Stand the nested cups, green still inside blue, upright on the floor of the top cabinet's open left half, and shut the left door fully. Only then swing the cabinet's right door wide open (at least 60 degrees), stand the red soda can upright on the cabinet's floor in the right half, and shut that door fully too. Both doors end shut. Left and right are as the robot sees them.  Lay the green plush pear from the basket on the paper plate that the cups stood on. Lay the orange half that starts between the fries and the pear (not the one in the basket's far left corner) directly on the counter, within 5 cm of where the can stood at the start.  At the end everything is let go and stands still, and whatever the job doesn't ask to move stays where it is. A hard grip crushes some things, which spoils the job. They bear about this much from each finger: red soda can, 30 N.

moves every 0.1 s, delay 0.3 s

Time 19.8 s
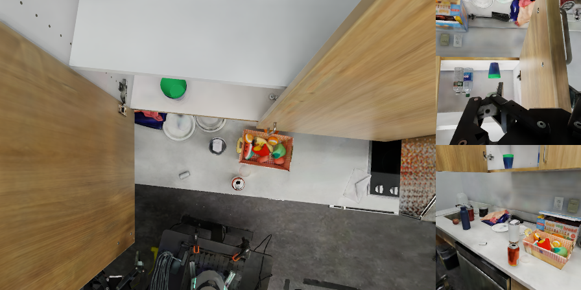C585 R445673203498547588400498499089e485694046

R595505528500505497500
R593504535500506497500
R590504544499506497500
R587503552499506497500
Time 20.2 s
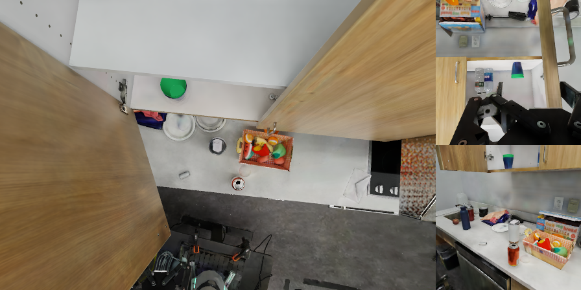C585 R473673208503547588400497505089e489694046

R583502561499506497500
R580500567498506497500
R575499575498506497500
R572498581497506497500
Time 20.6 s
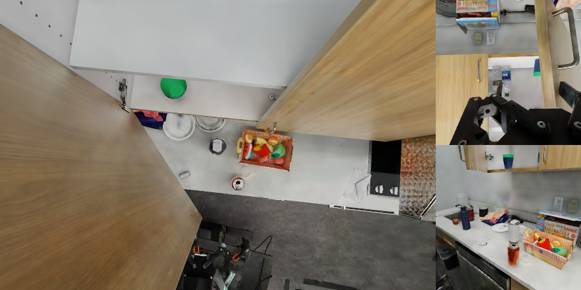C585 R498675220509546589401497512089e489686054

R566497588498506497500
R562497593498506497500
R555496597498506497500
R550496599498506497500
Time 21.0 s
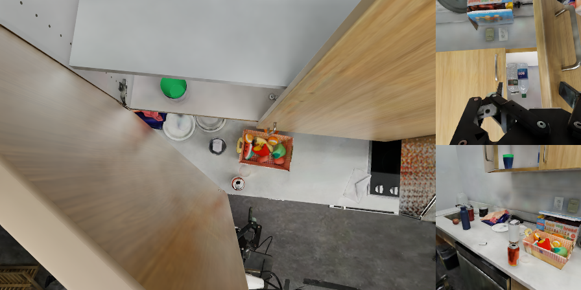C585 R517675239515546587402497518089e491674072

R541495593499506498500
R534494587500506498500
R527494575500505499500
R521493564500505499500
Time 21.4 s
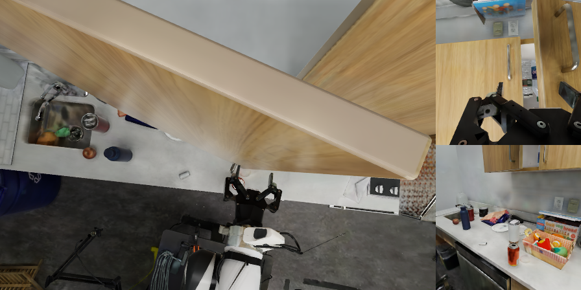C585 R530676263520548586403499524089e493665096

R516492549500504500500
R512493537500504500500
R510493527
R508494520
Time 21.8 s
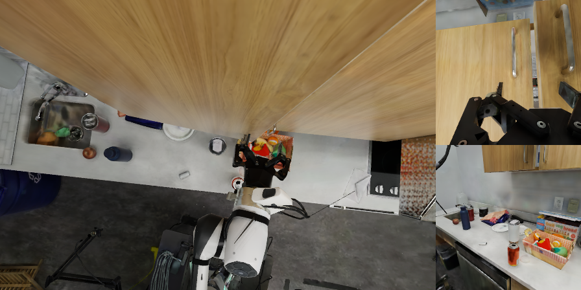C585 R535676282524547585404500527089e495664115

R507495513
R506497508
R506498505
R505498503
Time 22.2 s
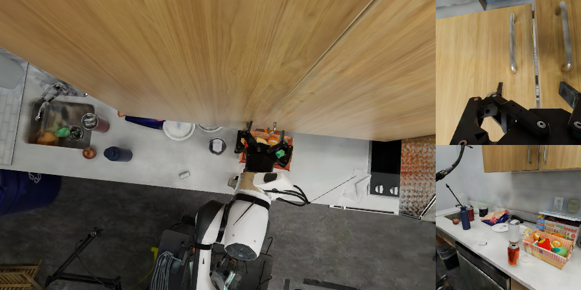C585 R536675288525546585404500529089e495665122

R505498503
R505499503
R504499503
R503500503
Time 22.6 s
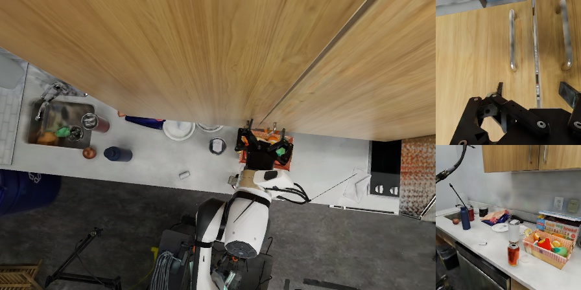C585 R536675288525546585404500529089e495665123

R502500502
R502500502
R502500502
R502500502
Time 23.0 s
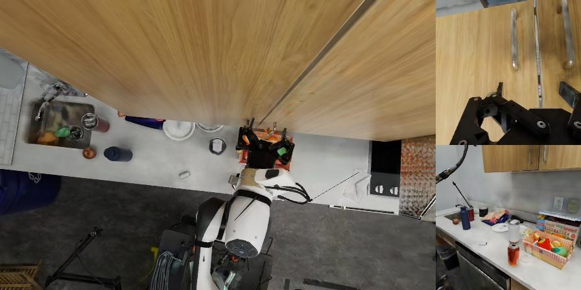C585 R537675289526548584404500530089e495665124

R502500502
R502500502
R502500502
R502500502
R502500502
R502500502
R502501487
R503502472
R504509455500498500500
R502517440499497500500
R501535442497492501500
R501550450496489501500
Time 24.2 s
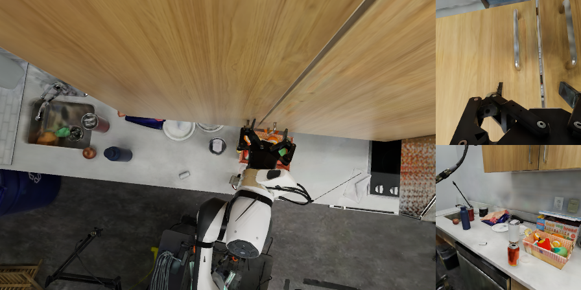C585 R539675287527548583405500531089e495665121

R501555473496487502460
R501553493497488501460
R500539510499491501460
R501525522501494500469
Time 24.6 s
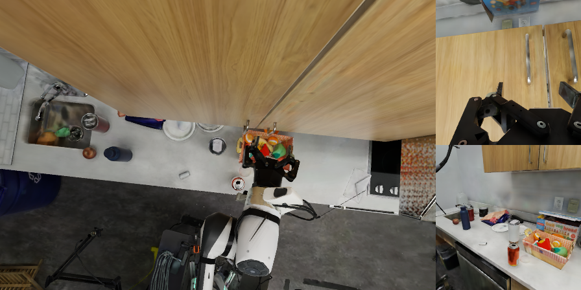C585 R542684275521552582403500525086e496664114

R502515527502496499478
R504507531502498499488
R505502523502498498500
R504500515502499498500
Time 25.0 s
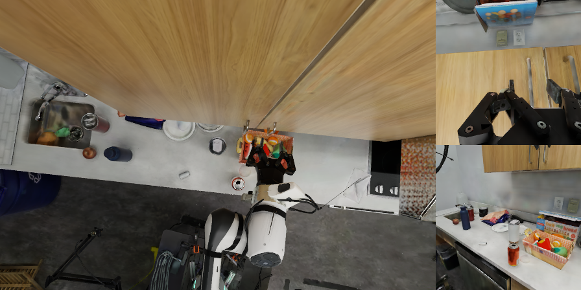C585 R542694279515555582402499519048e497664117

R503499506
R502498501
R502498499502499499460
R502498498502499499460
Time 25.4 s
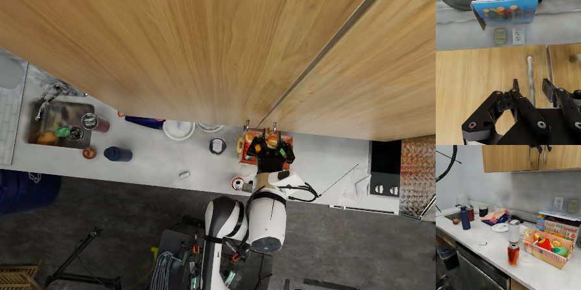C585 R543695285515555582402500519044e497665123

R501499498502499500460
R500500498501499500469
R499501498501499500478
R501502497500500500488
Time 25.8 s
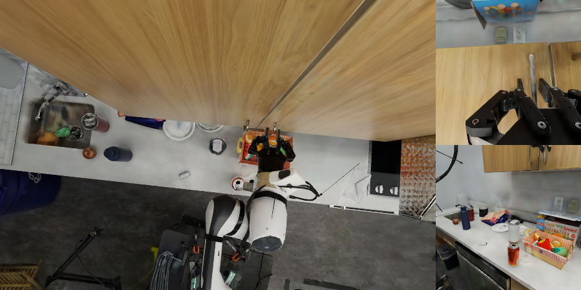C585 R544694286515554583402500518022e497665124

R500500500500500500491
R500500500500500500491
R500500500500500500491
hold
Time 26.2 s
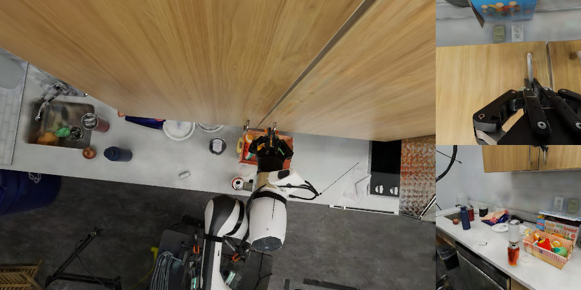C585 R543694286514554583402499517009e498665123

R500500488
R501500476
R502500458499499500491
R504500440
R508500422
R513500408498499500491
R520500400497499500491
R525500396497499500491
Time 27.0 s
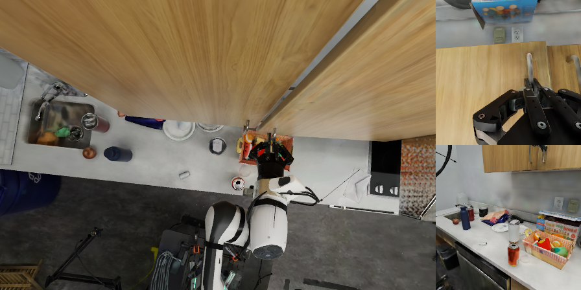C585 R543694278513554583401499516009e498665114

R533500397497499500491
R538500399
R544500404498500499491
R549500408498500498491
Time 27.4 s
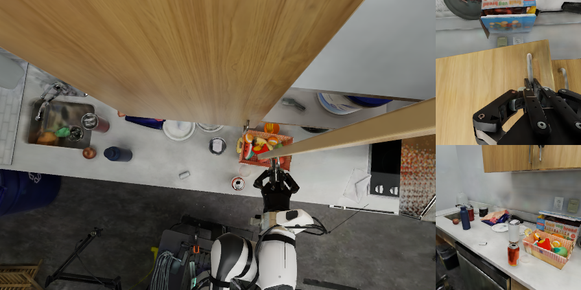C585 R547694254510556582401498514009e500666094

R554500413497501498491
R557500418497501498491
R562500424497501498491
R564500429497501498491
